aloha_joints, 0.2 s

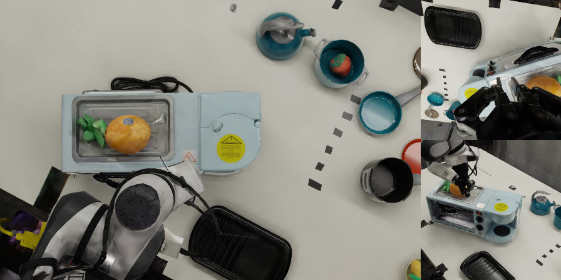R joints 1 -21 -1 -148 -1 136 -8, 444 1 308, 14 -2 -99, -17 98 -4, 26. Camera 461 -66 1569, 8 3 -100, 49 -87 2
[0.021, -0.375, -0.014, -2.587, -0.026, 2.367, -0.136, 0.29]

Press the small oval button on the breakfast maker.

[0.022, 0.016, -0.025, -2.216, -0.007, 2.306, -0.165, 0.00]
